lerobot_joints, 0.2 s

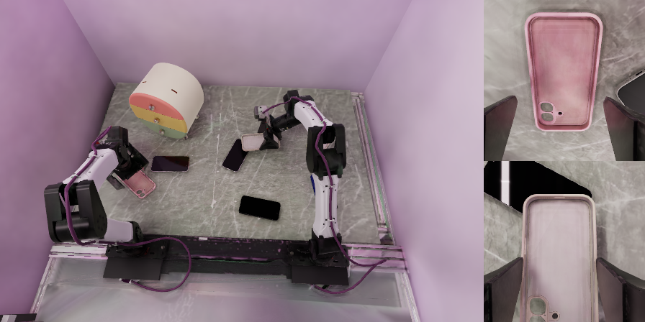R joints 10 135 107 -60 -55 -84, 426 -105 57, -12 82 -57, 99 12 -3, 75. L joints 10 81 45 -39 -15 -40, 246 369 53, 22 30 -93, 78 -62 -1, 89. Camera -162 -49 974, 47 1 -88, 4 -100 1
{"right_j1.pos": 10.3, "right_j2.pos": 134.8, "right_j3.pos": 106.7, "right_j4.pos": -60.2, "right_j5.pos": -55.3, "right_j6.pos": -84.4, "right_grip.pos": 84, "left_j1.pos": 9.8, "left_j2.pos": 81.1, "left_j3.pos": 45.3, "left_j4.pos": -38.7, "left_j5.pos": -15.4, "left_j6.pos": -39.6, "left_grip.pos": 100}

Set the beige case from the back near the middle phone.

{"right_j1.pos": 18.8, "right_j2.pos": 129.0, "right_j3.pos": 97.8, "right_j4.pos": -60.7, "right_j5.pos": -56.7, "right_j6.pos": -89.7, "right_grip.pos": 63, "left_j1.pos": 9.7, "left_j2.pos": 80.9, "left_j3.pos": 46.1, "left_j4.pos": -39.1, "left_j5.pos": -15.4, "left_j6.pos": -39.6, "left_grip.pos": 100}
